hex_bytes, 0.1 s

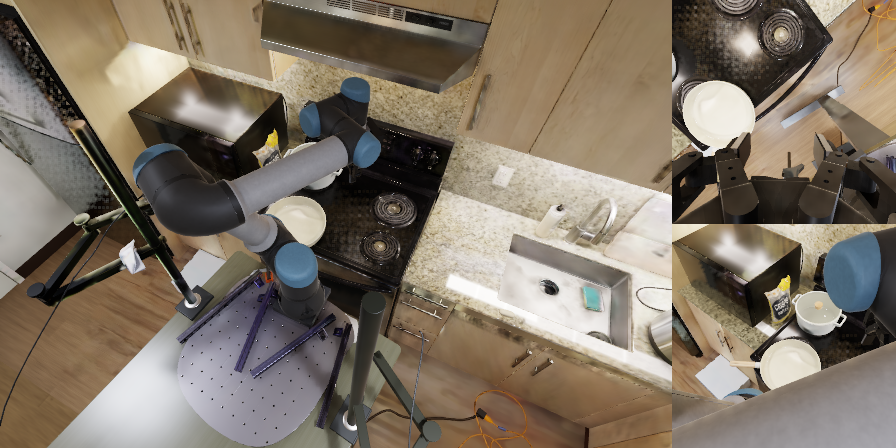R 38 815 832, -4 100 0, 38 1 -92, 58. Camera 1446, 0 79 61, 100 0 0

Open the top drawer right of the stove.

8B18CA8EF87880282FBBA
